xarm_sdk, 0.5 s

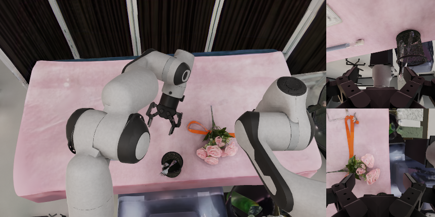R 326 -248 293, -3 1 -100, -100 0 3, 85. L 425 80 156, -69 32 -65, -38 -92 -4, 85. Camera -13 54 1158, 47 1 -88, 0 -100 -1
right.set_servo_cartesian([326.5, -247.5, 293.3, 178.3, 0.4, -90.1])
right.set_gripper_position(849)
left.set_servo_cartesian([425.1, 79.7, 156.2, -176.2, 49.6, -19.5])
left.set_gripper_position(847)

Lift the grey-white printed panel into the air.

left.set_servo_cartesian([470.3, 150.4, 120.6, -176.1, 33.7, -12.5])
left.set_gripper_position(850)
